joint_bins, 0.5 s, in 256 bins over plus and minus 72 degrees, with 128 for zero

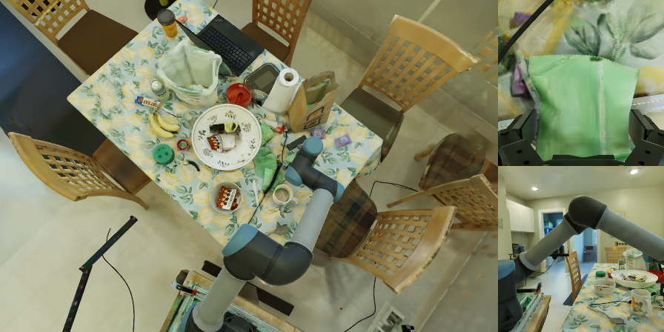R joints -187 -38 68 -120 -88 -64, 787 49 32, 1 3 -100, 84 -54 -1, 78. Camera 373 115 1387, 22 10 -97, 43 -90 0

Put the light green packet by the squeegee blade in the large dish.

128 128 124 134 126 128 234
